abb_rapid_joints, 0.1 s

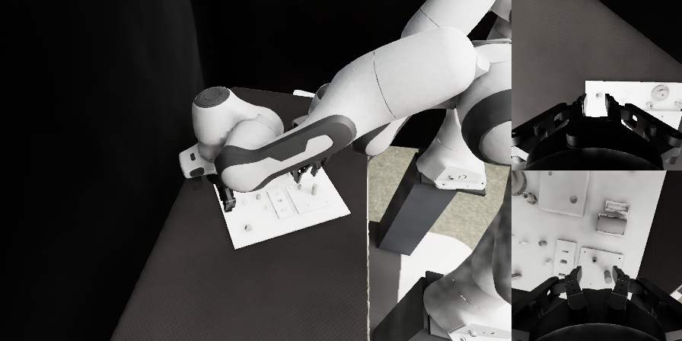R joints 59 11 -30 -141 3 155 28, 440 -18 91, 9 -3 -100, -71 -71 -5, 54. L joints -15 20 12 -108 -4 127 -82, 622 207 186, -1 0 -100, 58 -81 -1, 32. Camera 407 676 890, 18 -63 -75, -96 -27 0
T_ROB_R: MoveAbsJ [59.5,11.4,-29.6,-141.4,3.5,155.2,27.5], vmax, fine, tool0;
T_ROB_R: g_MoveTo 54.3;
T_ROB_L: MoveAbsJ [-14.5,19.6,11.5,-108.0,-4.4,126.6,-81.6], vmax, fine, tool0;
T_ROB_L: g_MoveTo 32.3;

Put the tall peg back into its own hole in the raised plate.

T_ROB_R: MoveAbsJ [59.8,10.0,-28.3,-144.0,9.0,152.9,32.2], vmax, fine, tool0;
T_ROB_L: g_MoveTo 32.2;
